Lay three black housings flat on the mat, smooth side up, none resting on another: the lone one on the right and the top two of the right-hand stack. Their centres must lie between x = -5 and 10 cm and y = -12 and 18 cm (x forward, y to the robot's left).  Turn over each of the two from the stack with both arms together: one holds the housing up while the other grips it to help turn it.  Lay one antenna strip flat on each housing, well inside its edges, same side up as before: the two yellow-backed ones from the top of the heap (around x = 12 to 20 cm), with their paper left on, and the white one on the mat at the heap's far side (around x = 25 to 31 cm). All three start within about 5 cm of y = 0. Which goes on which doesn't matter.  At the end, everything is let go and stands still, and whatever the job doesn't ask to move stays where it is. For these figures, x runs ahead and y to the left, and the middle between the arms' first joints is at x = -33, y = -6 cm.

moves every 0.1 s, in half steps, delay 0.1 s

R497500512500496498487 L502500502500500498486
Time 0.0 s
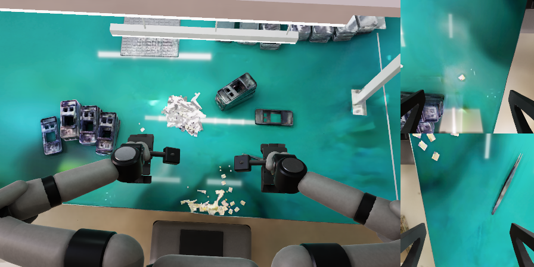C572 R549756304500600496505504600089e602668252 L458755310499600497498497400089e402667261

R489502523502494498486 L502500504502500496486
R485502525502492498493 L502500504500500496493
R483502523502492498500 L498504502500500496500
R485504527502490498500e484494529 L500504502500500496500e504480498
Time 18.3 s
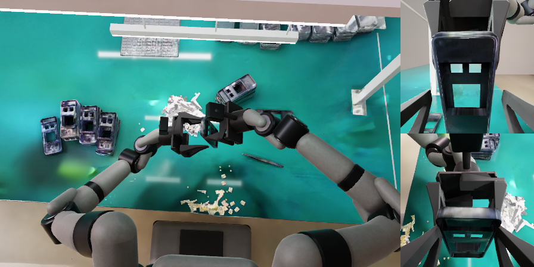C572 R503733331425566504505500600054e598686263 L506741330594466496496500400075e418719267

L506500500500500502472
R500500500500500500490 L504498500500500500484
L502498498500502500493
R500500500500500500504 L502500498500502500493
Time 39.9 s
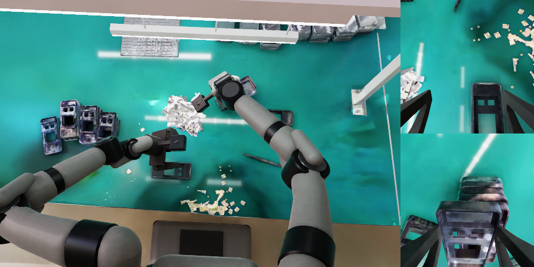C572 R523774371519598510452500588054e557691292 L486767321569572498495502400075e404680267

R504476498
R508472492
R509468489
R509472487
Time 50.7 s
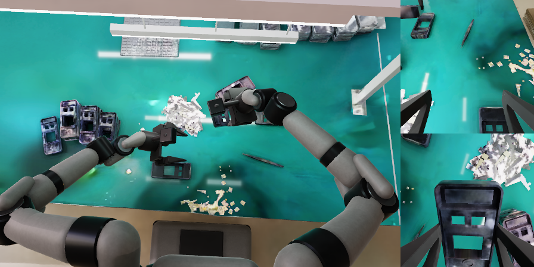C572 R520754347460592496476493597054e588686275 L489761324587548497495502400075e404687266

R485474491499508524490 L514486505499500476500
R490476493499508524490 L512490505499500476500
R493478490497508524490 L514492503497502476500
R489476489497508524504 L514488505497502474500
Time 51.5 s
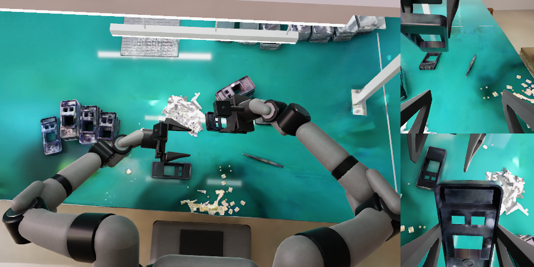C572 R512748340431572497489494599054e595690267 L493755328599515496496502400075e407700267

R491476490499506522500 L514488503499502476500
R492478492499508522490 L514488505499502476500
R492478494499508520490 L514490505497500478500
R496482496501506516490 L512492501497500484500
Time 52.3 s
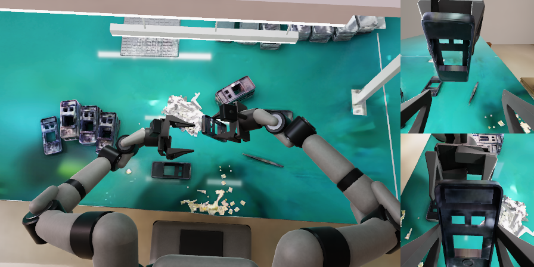C572 R508743335416554499497497600054e598693262 L496751330600491495495501400075e412710267

R498482500501504512504 L508492502499500486500
R500484502503504510500 L508496504499500490500
R500484504502504508490 L508496504499500490500
R500484502502502508490 L506492502499500490500
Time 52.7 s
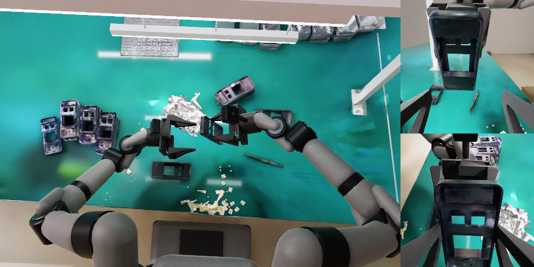C572 R506742333412547500500499600054e598694260 L497750330599483496496501400075e414714267

R500484504503502510504 L506494502499500490500
R500484504503504510500 L506496502499502490500
R500484502502504508490 L506494504499500490500
R500484502502504508490 L506494504499500490500
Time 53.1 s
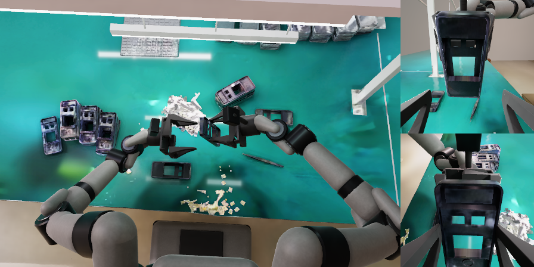C572 R505740331409541501502500600054e599696259 L497749331597476495495501400075e416717267

R500484504503504510490 L506494502499500490500
R500486504502504508504 L506494502500500492500
R500486504502504506500 L506494502500500492500
R500482504502502508490 L504494504500500492500
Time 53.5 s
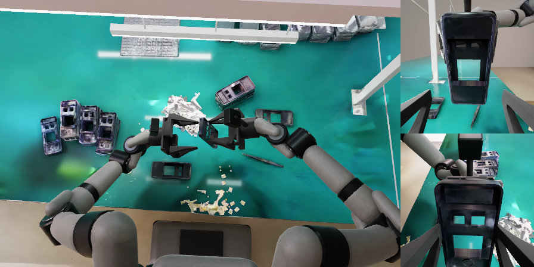C572 R504740330407537503503501600054e599696258 L498748331596472495495501400075e417719266

R500484502502502508490 L504494504500500492500
R504488504502502506504 L506498502
R504488508 L504498502
R505490510504502500490
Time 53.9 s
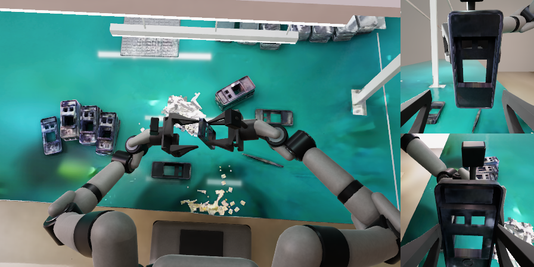C572 R503739329406533503504502600054e599697257 L499748332595468496496500400075e419720266

R507490510
R505490510
R507490510504500500504
R504492506
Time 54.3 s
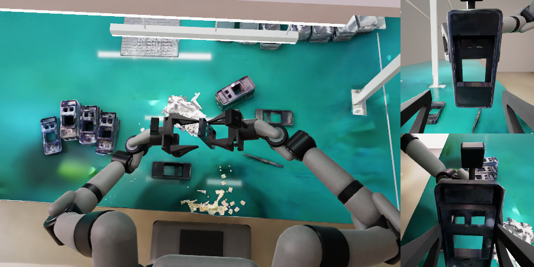C572 R503738330406533504505501600054e600697257 L499748332595468496496500400075e419720266

R502496504502500500490
hold
R502500500500500500504
hold
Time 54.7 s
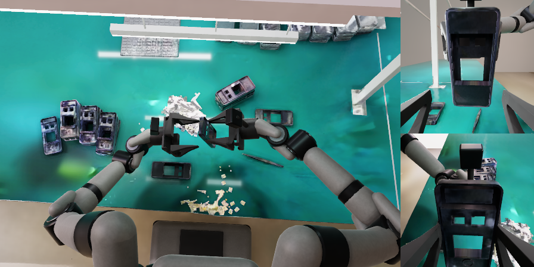C572 R504738330406533504505501600054e600697257 L499748332595468496496500400075e419721266

R500500502500500500490 L508498498
L514494495
L522494493
R498498500500500500504 L530494492
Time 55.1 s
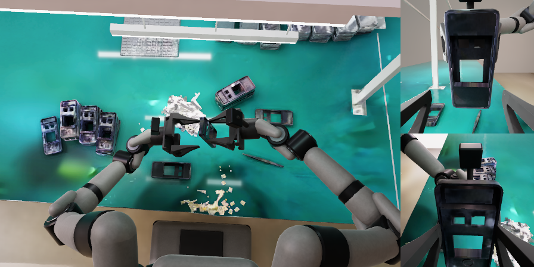C572 R504738330406533504505500600054e600697257 L500747331594467496495500400075e419721266

R500500500 L530494492
R500500500500500500490 L530490492
L530490496
R500500500500500500504 L522492499
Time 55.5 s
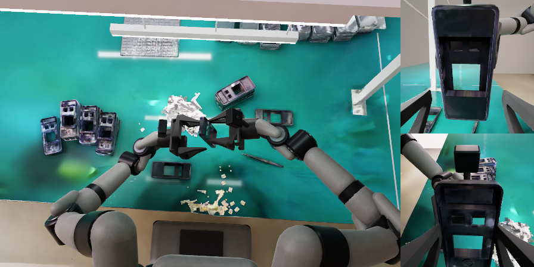C572 R504738330406533504505500600054e600697257 L505746329594467496496500400075e419721267

L514496499
R500500500500500500490 L508500500
L506502500
R500500500500500500504 L504500500500500502471
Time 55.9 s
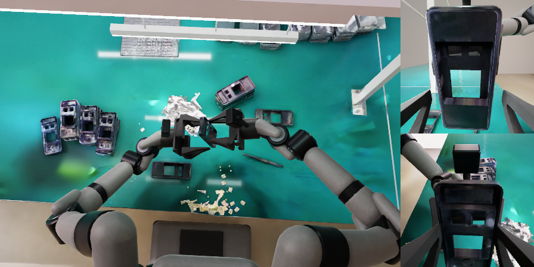C572 R504738330406533504505500600054e600697257 L507745329594467496496501400075e420721267

L504502500500500502471
R500500500500500500490 L504502500500500502484
L504502498500500502493
R500500500500500500504 L504502498500500502493
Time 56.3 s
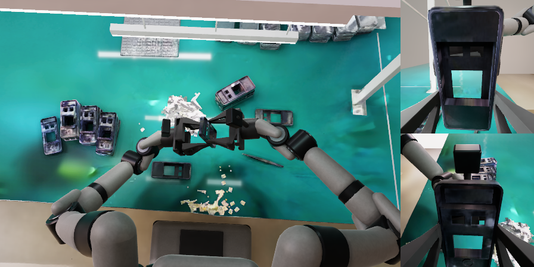C572 R504738330406533504505500600054e600697257 L507745330594467496496501400054e420721267

L502502498500502500493
R498500500500500500490
hold
R500498498500500506504 L502498500500500504490
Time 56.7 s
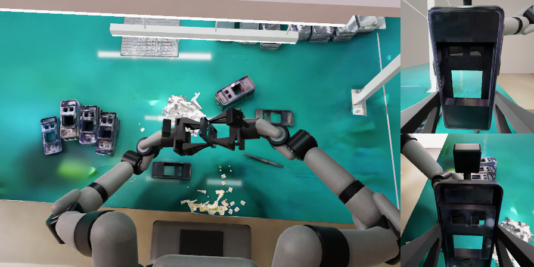C572 R504738330406533504505500600054e600697256 L507745330594467496496500400054e420720267

R500498498501500510500 L500500500500500508490
R500496500501500520490 L498502498501502518490
R502498500501500526490 L496504496499500526490
R498494500502500532504 L494502496502500532490
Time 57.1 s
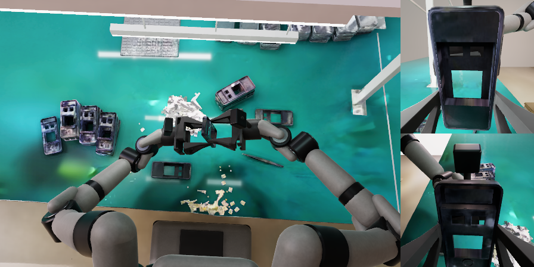C572 R505738331403523505505501600054e599700255 L508745330597478496496500400054e417715268

R498496500502500534500 L490502499502500534490
R498494500502500536490 L490504499502502536490
R498494500502500538490 L490502497502502536490
R498496500504500534504 L490502497502500532490
